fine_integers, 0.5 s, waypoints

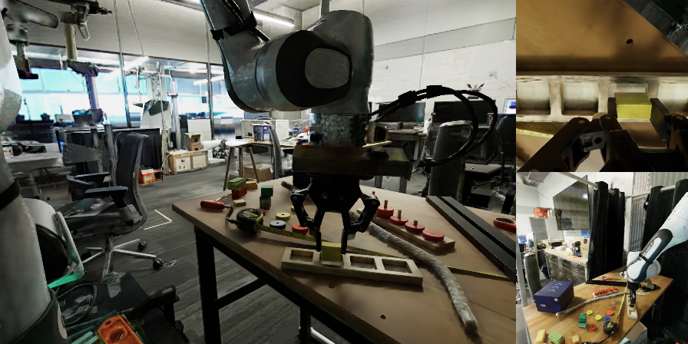R 423 -58 41, -1 0 -100, -59 81 1, 31. Camera 62 -300 259, 63 75 -21, 76 -65 -2
42347,-5839,4082,9672,-29850,-86,3085

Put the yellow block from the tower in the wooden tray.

42347,-5839,3482,9517,-29906,25,0
